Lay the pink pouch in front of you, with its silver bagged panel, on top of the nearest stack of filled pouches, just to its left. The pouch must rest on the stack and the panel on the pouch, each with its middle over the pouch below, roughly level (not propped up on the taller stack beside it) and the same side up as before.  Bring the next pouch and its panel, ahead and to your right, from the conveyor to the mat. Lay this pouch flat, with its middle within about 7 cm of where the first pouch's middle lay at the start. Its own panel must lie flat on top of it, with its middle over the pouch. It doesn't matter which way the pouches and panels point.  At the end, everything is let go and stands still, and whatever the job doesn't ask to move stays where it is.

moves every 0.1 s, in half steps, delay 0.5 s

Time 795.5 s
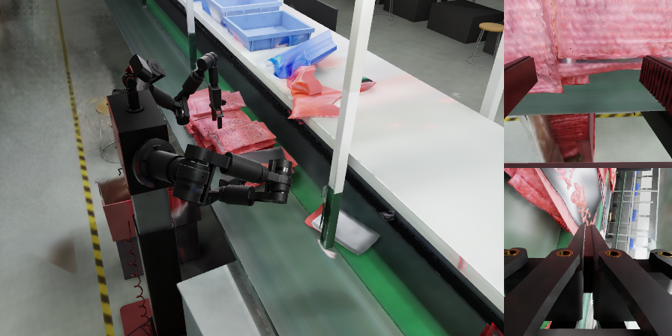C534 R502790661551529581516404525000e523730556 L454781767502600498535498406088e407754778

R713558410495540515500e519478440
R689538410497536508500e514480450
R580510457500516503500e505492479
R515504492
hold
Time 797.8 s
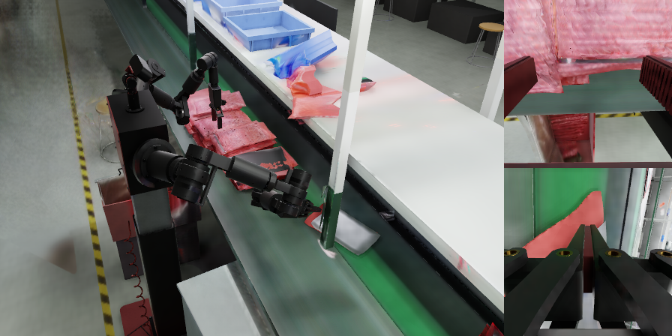C534 R574817639576547546540412524000e530725538 L454781767502600498535498406088e407754778

R499506499
R499504499
R500504500
R500506500
R500506500
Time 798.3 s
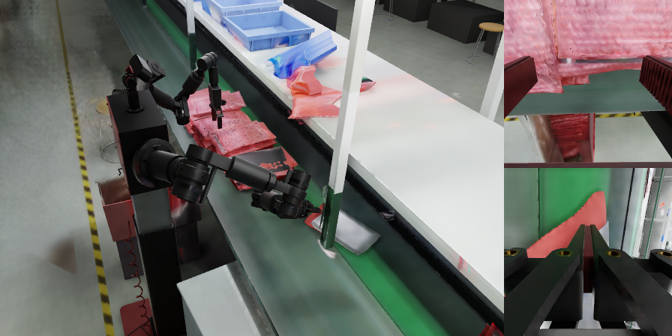C534 R574818639576547546540411524000e529726538 L454781767502600498535498406088e407754778

R500506500
R500504500
R500500500
R500500500
hold
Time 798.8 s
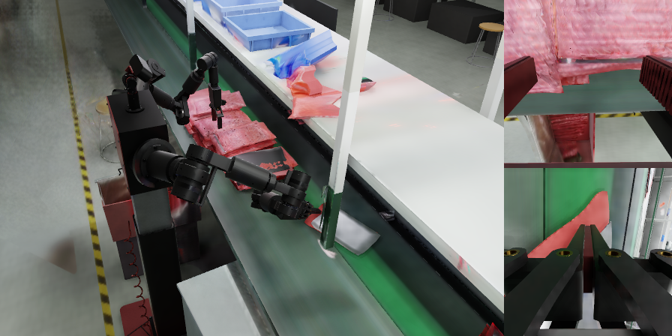C534 R574819639576546546540411524000e529727538 L454781767502600498535498406088e407754778

hold
R496504504
R491508511
R485506519
R478504523
R476504524
R475504526
R475504526
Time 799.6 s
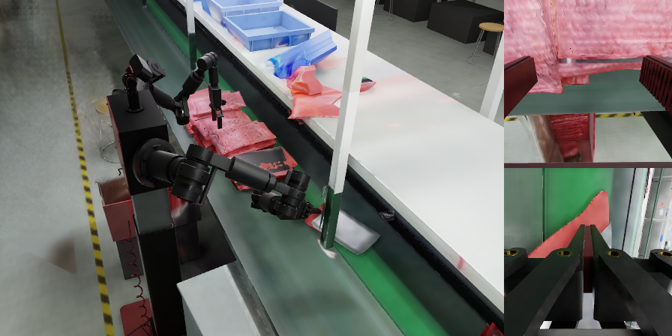C534 R575819640577545546539411523000e528728540 L454781767502600498535498406088e407754778

R475504526
R476504521
R476504521
R476504524
R475504526
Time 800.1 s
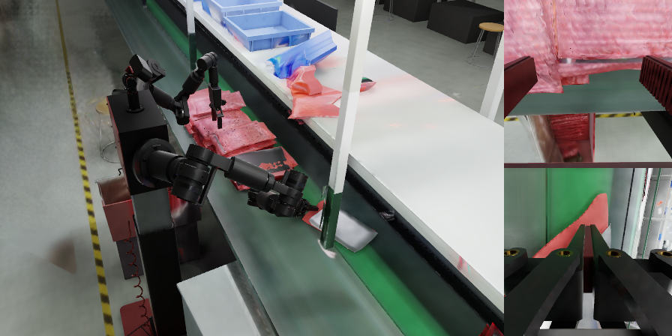C534 R571819645577545545539411523000e527730544 L454781767502600498535498406088e407754778

R475504526
R475504526
R475504523
R478504520
R476506521
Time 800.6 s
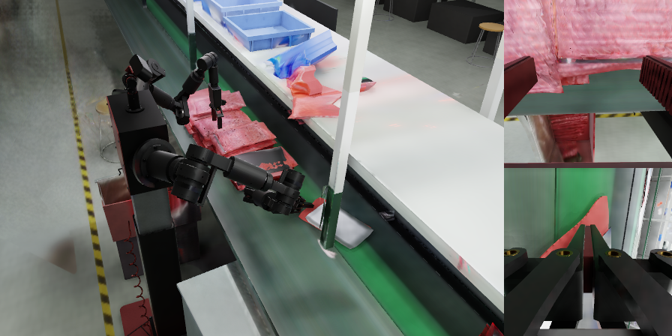C534 R566819651577545545539411523000e524733549 L454781767502600498535498406088e407754778

R476504524
R475504526
R475504526
R473504524
R475504523
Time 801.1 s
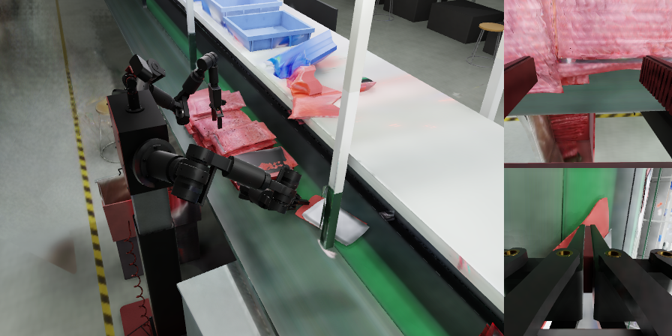C534 R562819656577545545539411523000e522735553 L454781767502600498535498406088e407754778

R478504520
R485504513
R485504513
R484504515
R484504515
